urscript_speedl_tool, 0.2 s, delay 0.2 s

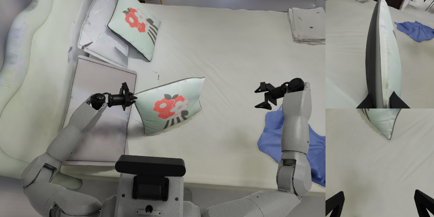R 518 1069 534, -59 80 9, 17 2 98, 89. L -124 1060 533, 89 37 28, 36 -19 -91, 10. Camera 1434, 1 91 41, 100 -1 0

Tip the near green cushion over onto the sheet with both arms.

speedl(in_tool([0.097, -0.051, 0.026, 0.09, 0.17, -0.03]), a=5) # right
rq_move(0) # right
speedl(in_tool([0.038, 0.027, 0.086, -0.36, -0.08, 0.27]), a=5) # left
rq_move(255) # left
